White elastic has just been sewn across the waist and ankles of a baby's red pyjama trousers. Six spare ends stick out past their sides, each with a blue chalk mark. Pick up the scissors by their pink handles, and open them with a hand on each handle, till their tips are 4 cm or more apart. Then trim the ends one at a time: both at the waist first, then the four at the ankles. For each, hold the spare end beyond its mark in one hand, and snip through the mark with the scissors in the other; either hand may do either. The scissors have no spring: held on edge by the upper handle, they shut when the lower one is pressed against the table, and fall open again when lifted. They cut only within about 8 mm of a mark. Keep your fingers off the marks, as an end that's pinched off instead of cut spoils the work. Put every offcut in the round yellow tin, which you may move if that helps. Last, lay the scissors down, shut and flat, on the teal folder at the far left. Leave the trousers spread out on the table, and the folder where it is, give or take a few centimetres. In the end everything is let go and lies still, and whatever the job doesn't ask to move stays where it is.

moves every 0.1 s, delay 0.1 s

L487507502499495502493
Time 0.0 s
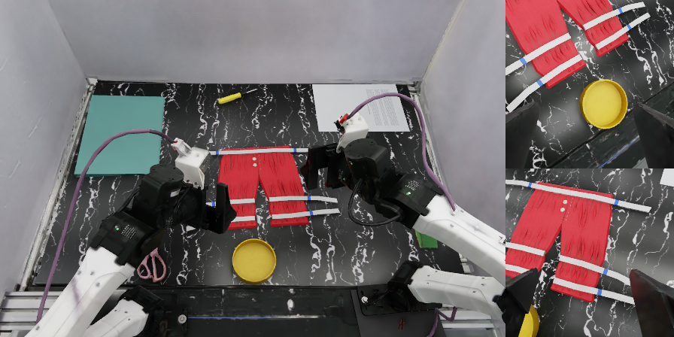C559 R550681367464548580593514533091 L490683341554556563584469455092

L474514504497491505493
L462520503496487507485
L456524502495485509489
L460522499496487509493
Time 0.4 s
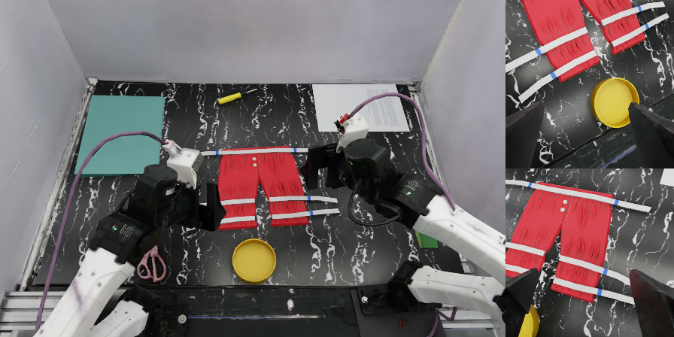C559 R550681367464548580593514533091 L481688342543561566590471468075

L460522497495487509490
L459523495494487509490
L462523495494488509492
L462525490493488509489
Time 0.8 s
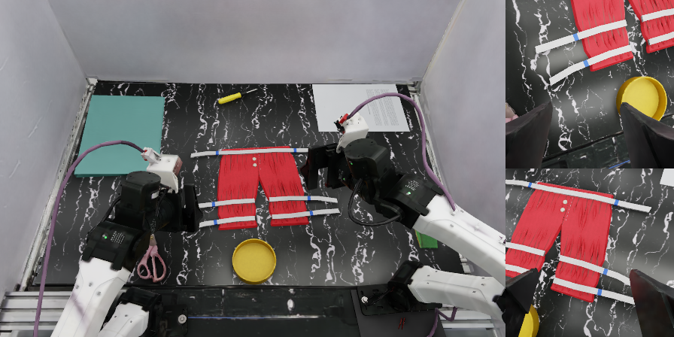C559 R550681367464548580593514533091 L470692342530566569595476481066

L462524487492488509490
L465522488492489508493
L465523485491488507490
L466525481490488507490
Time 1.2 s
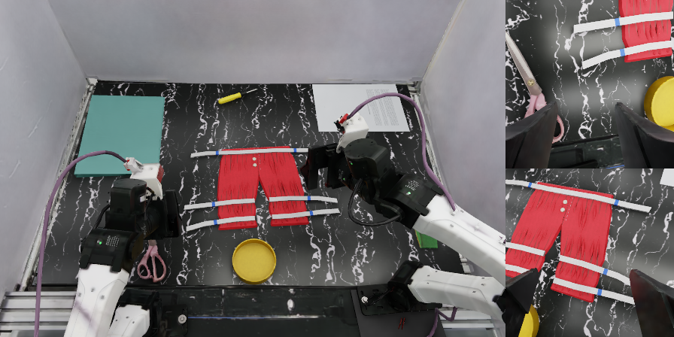C559 R550681367464548580593514533091 L459699339515573567598482497054

L470523481491490506493
L470523478489489506490
L471524475488489506490
L475521477489490505493
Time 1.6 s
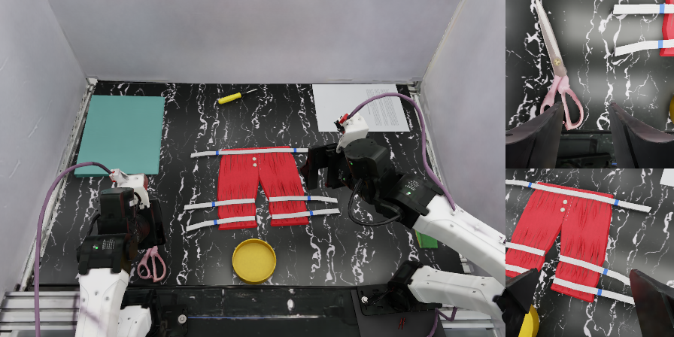C559 R550681367464548580593514533091 L449706334503579561598487512040

L476523473488490505489
L476524470487489504490
L480521473488491504493
L483524473488492503493
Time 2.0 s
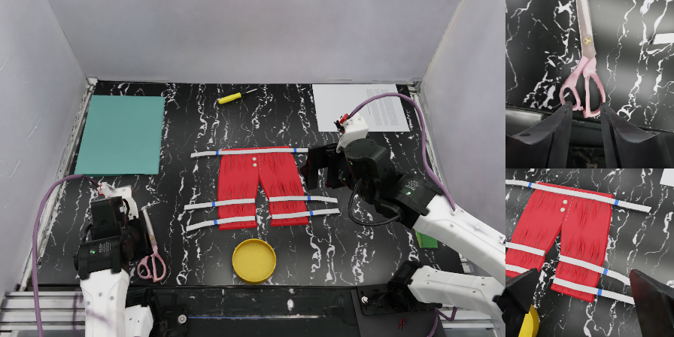C559 R550681367464548580593514533091 L440714325491586550595493529027

L488524476489494502493
L490523479491495501495
L493522484493497501500
L497519491496499501500
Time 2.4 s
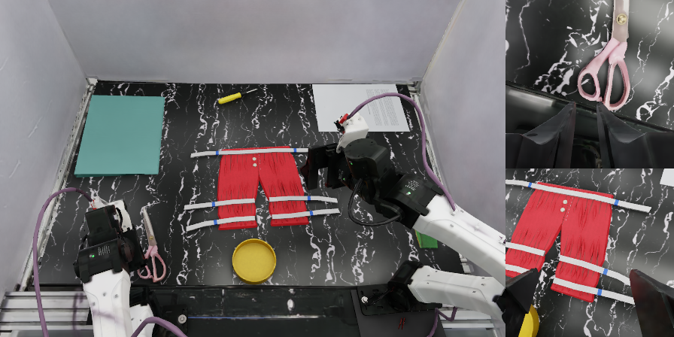C559 R550681367464548580593514533091 L437720320487590543593497536021

L498518495
L497514499
L497510501
L496506502
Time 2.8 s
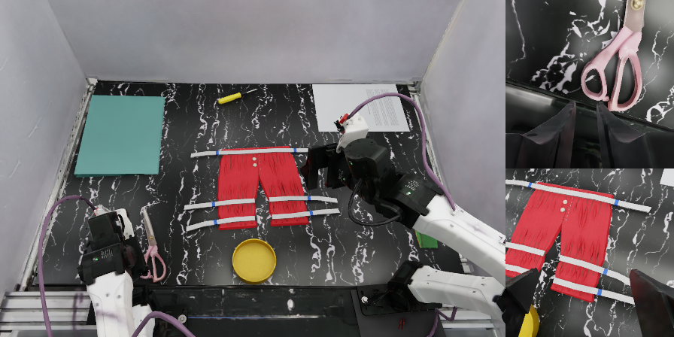C559 R550681367464548580593514533091 L437726317487591539593497537021

L497506503
L497507503
L497509502
L498508502
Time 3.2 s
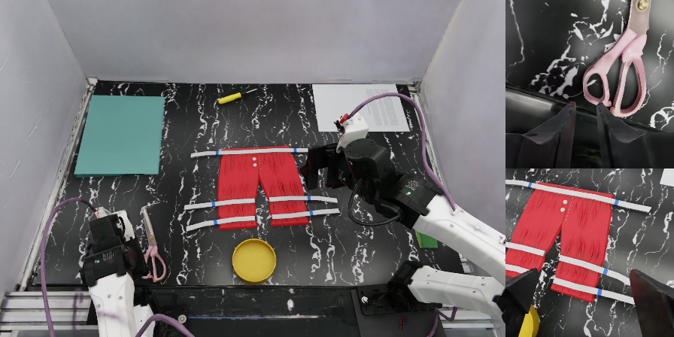C559 R550681367464548580593514533091 L437728317487591539593498537021

L498504502
L498501503
L498499503
L498500502
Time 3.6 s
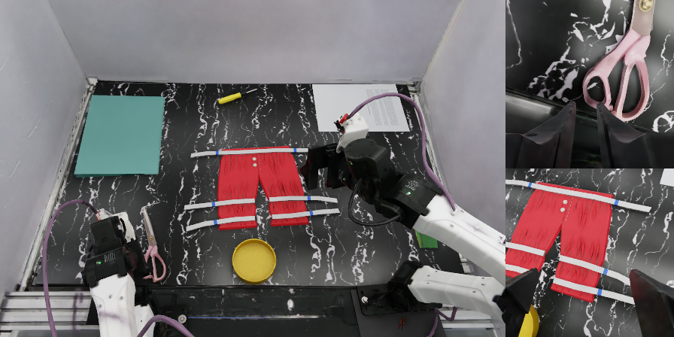C559 R550681367464548580593514533091 L437730317487591539593498537021

L498500502
L498500501
hold
hold
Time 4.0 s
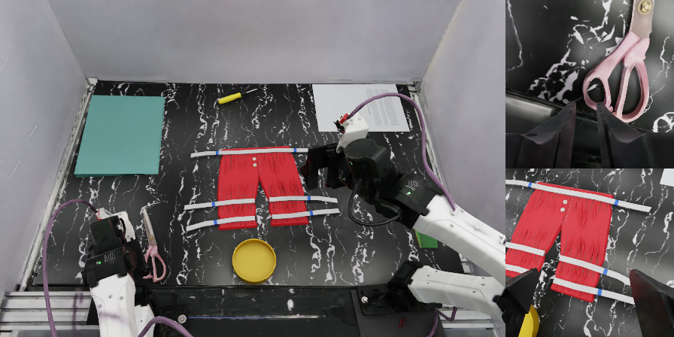C559 R550681367464548580593514533091 L437730318486591540593498536021

hold
hold
hold
L500503500500499500500
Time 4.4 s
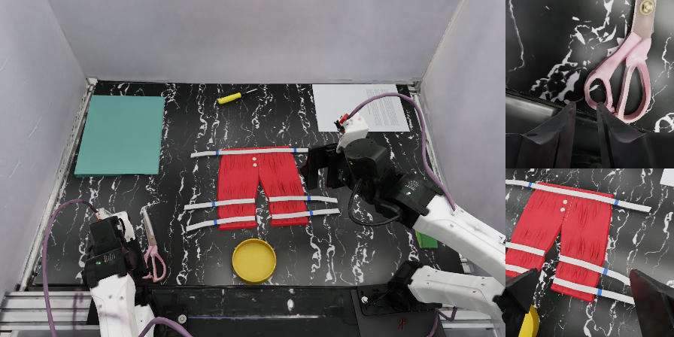C559 R550681367464548580593514533091 L436730318486591540593499536021

L500506500501498501500
L501509500
L500509500
L500508502
L500507502
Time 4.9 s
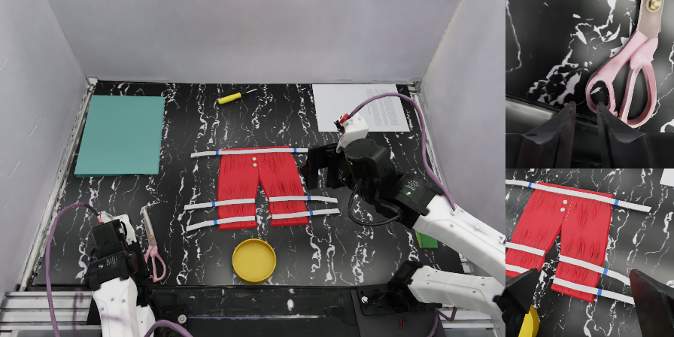C559 R550681367464548580593514533091 L436733317485590540593499536021

L501507503
L501507502
L501507501
L501507501
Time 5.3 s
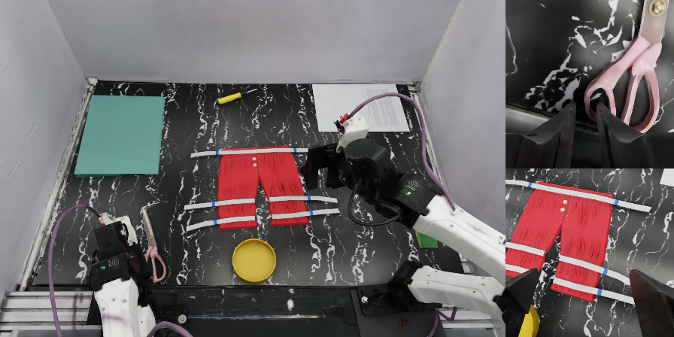C559 R550681367464548580593514533091 L436735317485590541593499536021

L501508501
L501509501
L501509501500498499479
L501509501500498499479
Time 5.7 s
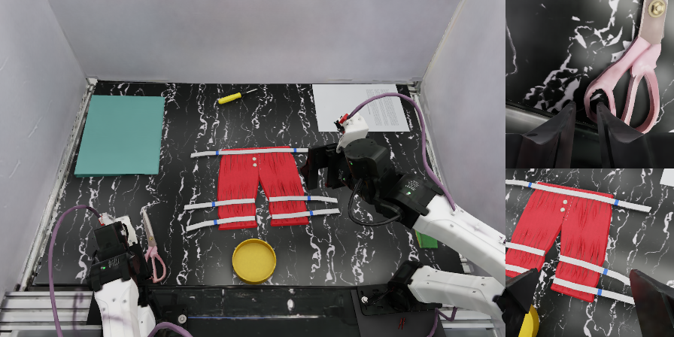C559 R550681367464548580593514533091 L436735318484590541593499537017

L501509499500498499487
L503509497499499498494
L503509497498499498494
L504509497498499498494
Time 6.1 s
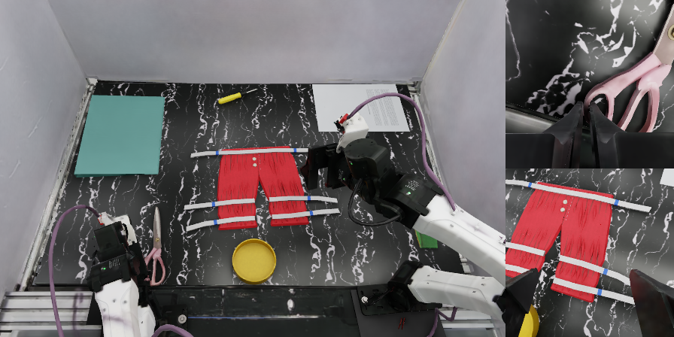C559 R550681367464548580593514533091 L435735318483589542593500537006

R492505499498504504500 L504495498
R483509499497507507500 L503481498
R475515498496512511500 L504467502499500498494
R471518500495516514500 L505453507500500497494
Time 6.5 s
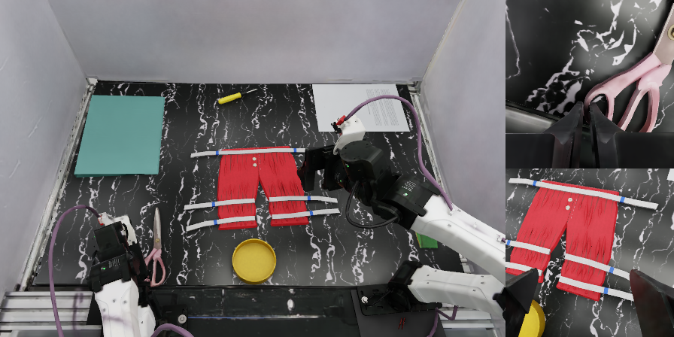C559 R545683365463549579593518532091 L436733317484590540593500537006

R478513502497517514500 L504455511
R480510503498518516495 L511464519502503495494
R480508502500519517495 L518473526503506493494
R480508502500518516500 L521477530503507491494
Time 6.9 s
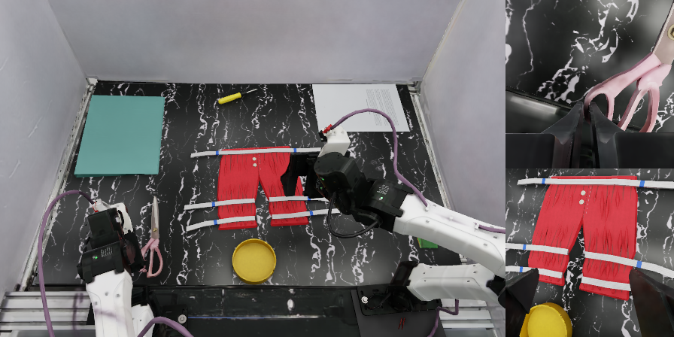C559 R538688363467550580594528522089 L436723321486589542594499534006

R480511500500517515500 L525477538506507490494
R482510500501518515500 L527477545509507489494
R482510499502518516500 L531478550511508489494
R488507501502515513500 L526479543511506490494
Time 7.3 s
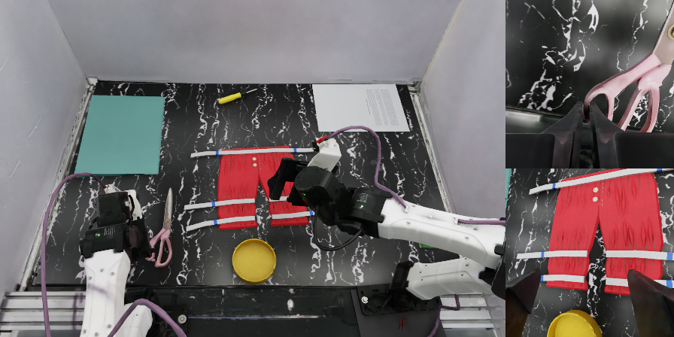C559 R530692360470548582591539511087 L443721329496591541597493525006

R489507500502515513495 L528480543511506490494
R489507499503515514495 L532479543511506489494
R485509495503516515500 L539478547511508488494
R489510496503513512500 L534478541510507489494
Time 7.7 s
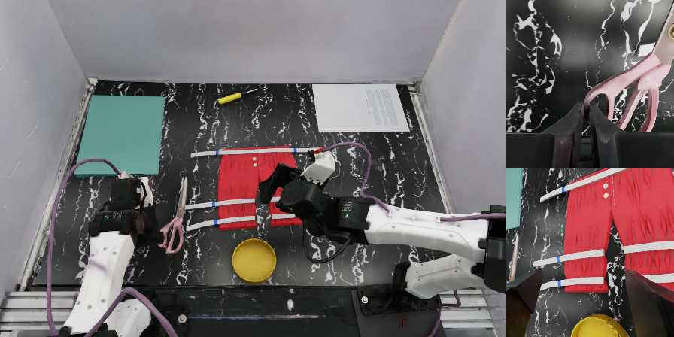C559 R524695357472545585587550502083 L450720337506590543598486517006

R491509496504513512500 L535479539510506488494
R492508496505514514500 L538482537508506488494
R489509493505514515500 L546480539509508487494
R492508495504512512500 L540481535508507488494
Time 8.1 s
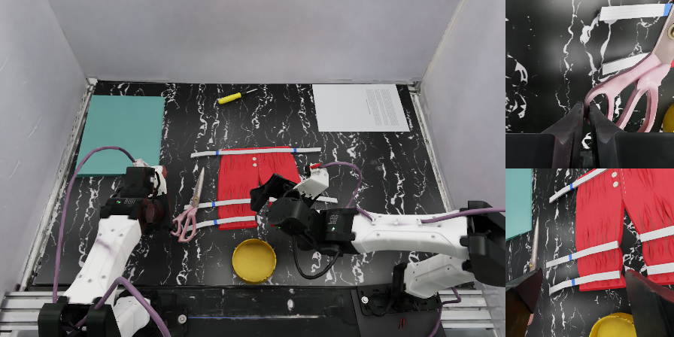C559 R519699353474541587581559496083 L458720345515589544597479508006

R494508495505512513495 L542481533508507487494
R495507494506513514495 L544482532507507487494
R493510489506513515500 L551482533507508486494
R496509491505511512500 L545482529507507488494
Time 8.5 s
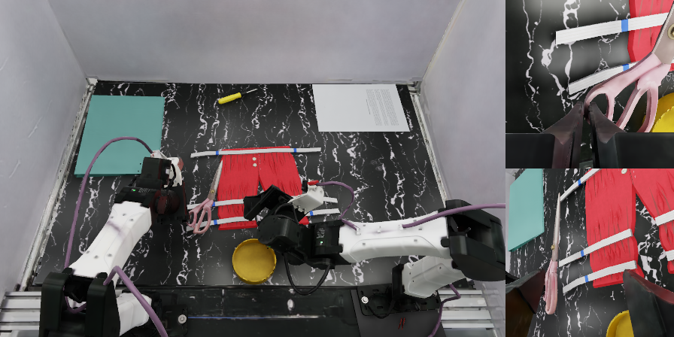C559 R514702349475537590573568493078 L468720351525587543596472500006

R498508491506511513500 L546482526506507487494
R499507491507511515500 L549482525506507487494
R498509487508511516500 L554484525505508486494
R496513485509510517493 L552485522505508486494
